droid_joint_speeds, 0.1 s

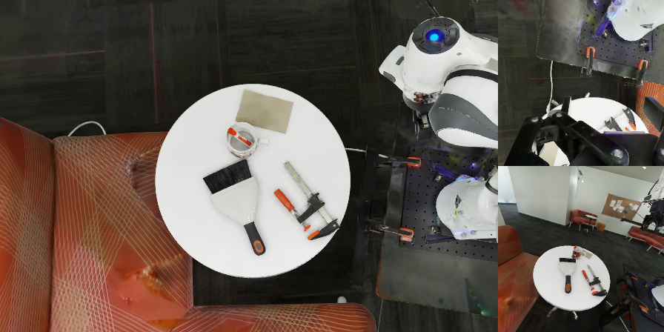R joints -5 -37 -20 -143 -12 92 -31, 248 -153 397, -26 8 -96, -19 97 13, 88. Camera 578 179 1422, 3 -16 -99, -99 -15 -1

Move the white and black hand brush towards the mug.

[0.05, 0.18, 0.12, -0.12, 0.15, 0.34, 0.43, 0.29]
